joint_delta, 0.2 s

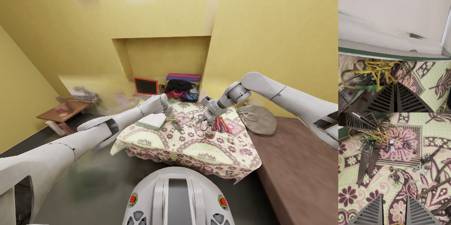R joints 5 -58 -49 -107 93 -78 -19, 556 -173 116, 35 26 -90, 61 -79 0, 40. L joints -3 26 65 -83 -159 -39 50, 702 20 53, 52 -25 -82, 84 -4 54, 1. Base. Camera 46 26 617, 78 3 -62, 2 -100 -2

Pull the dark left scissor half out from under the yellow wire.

R500500500500500500500499 L488502500481500482520499 B500500500
